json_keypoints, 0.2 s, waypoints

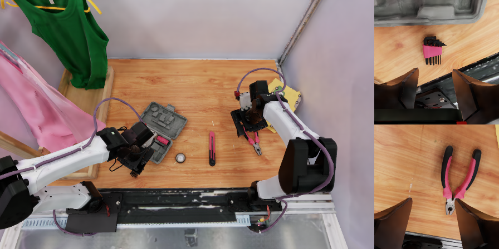R 270 -295 76, 23 7 -97, 32 -95 1, 68. L 129 155 65, 16 -9 -98, -52 -85 0, 54. Camera -101 -30 844, 47 -2 -88, -1 -100 2
{"right": {"points": [242.5, -303.0, 192.4, 256.5, -253.2, 75.6, 284.4, -336.2, 76.4]}, "left": {"points": [110.4, 166.2, 182.9, 110.0, 123.6, 64.9, 148.6, 186.3, 65.1]}}

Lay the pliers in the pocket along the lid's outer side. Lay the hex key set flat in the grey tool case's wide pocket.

{"right": {"points": [234.0, -330.5, 190.4, 252.2, -280.8, 74.1, 277.7, -364.8, 75.4]}, "left": {"points": [111.2, 165.9, 184.0, 109.4, 123.1, 65.9, 149.1, 185.8, 65.9]}}
